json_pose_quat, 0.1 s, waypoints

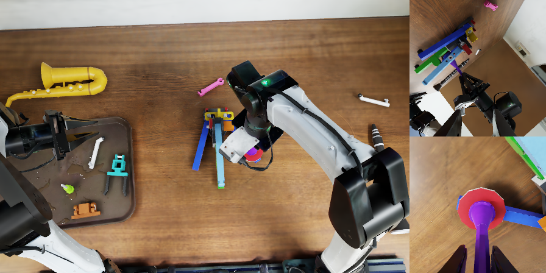R 312 -98 113, 0 -3 -100, 72 69 -2, 21. L 333 278 181, 32 -87 -37, 78 2 63, 25. Camera 27 35 890, 36 -1 -93, -4 -100 0
{"right": {"position": [0.312, -0.098, 0.113], "rotation": [0.008, 0.392, 0.920, -0.015], "gripper": 0.021}, "left": {"position": [0.333, 0.278, 0.181], "rotation": [0.544, 0.689, 0.460, -0.131], "gripper": 0.025}}

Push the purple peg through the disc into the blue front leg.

{"right": {"position": [0.317, -0.094, 0.117], "rotation": [0.012, 0.321, 0.947, -0.006], "gripper": 0.020}, "left": {"position": [0.334, 0.278, 0.181], "rotation": [0.542, 0.689, 0.464, -0.133]}}
